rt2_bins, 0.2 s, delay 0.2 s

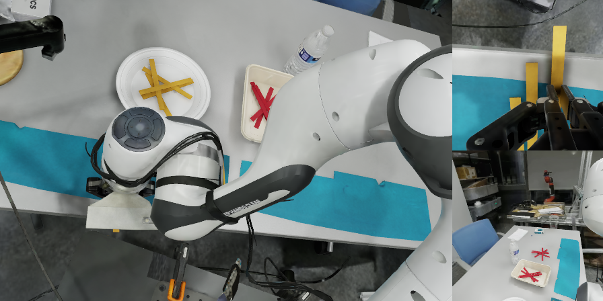R 289 271 17, -2 0 -100, -33 95 1, 11. Camera 53 246 865, 45 -17 -88, 27 -91 31

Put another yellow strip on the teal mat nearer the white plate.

0 128 128 128 128 128 128 255
